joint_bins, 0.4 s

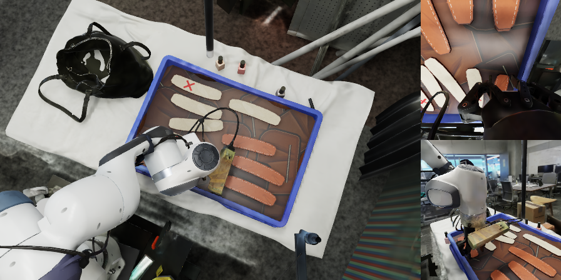R joints -10 1 -22 -147 16 141 -135, 369 -203 80, 0 18 -98, -100 2 1, 58. Camera 229 -324 1272, 21 7 -97, 33 -95 0

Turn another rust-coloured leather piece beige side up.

128 130 128 128 130 130 127 170
